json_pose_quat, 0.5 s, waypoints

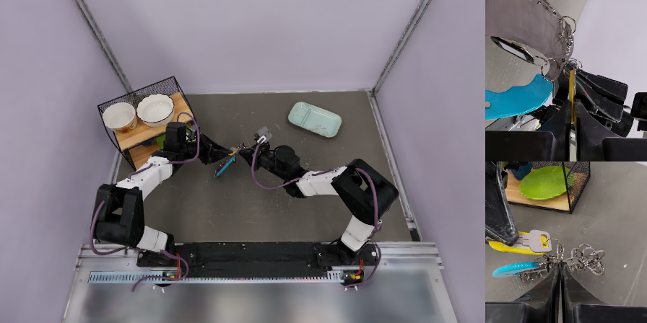R 329 42 146, 62 78 -8, 77 -62 -15, 2. L 315 91 175, 39 -82 -43, 42 -26 87, 4. Camera -165 16 960, 49 3 -87, 0 -100 -3
{"right": {"position": [0.329, 0.042, 0.146], "rotation": [0.341, -0.683, -0.271, -0.586], "gripper": 0.002}, "left": {"position": [0.315, 0.091, 0.175], "rotation": [0.533, 0.791, 0.296, 0.049], "gripper": 0.004}}

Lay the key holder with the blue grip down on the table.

{"right": {"position": [0.331, 0.049, 0.157], "rotation": [0.374, -0.616, -0.226, -0.655], "gripper": 0.000}, "left": {"position": [0.323, 0.097, 0.189], "rotation": [0.540, 0.788, 0.291, 0.056], "gripper": 0.000}}
